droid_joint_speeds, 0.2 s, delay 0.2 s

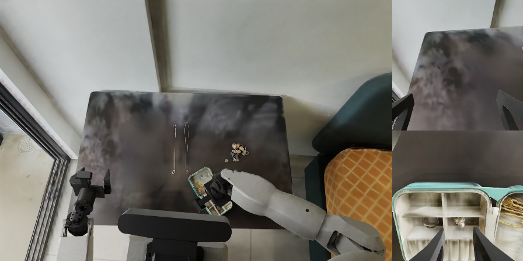R joints -39 -48 75 114 30 -24 77, 375 -99 44, -6 9 -99, 78 63 1, 29. L joints -37 8 16 -129 11 24 7, 412 346 160, 94 2 -34, 1 -100 -4, 89. Camera 63 -33 1276, 44 2 -90, 7 -100 1

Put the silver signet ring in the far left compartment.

[-0.05, -0.11, -0.10, -0.11, -0.13, 0.25, -0.03, 0.67, 0.00, 0.00, 0.00, 0.00, 0.00, 0.00, 0.00, 0.01]
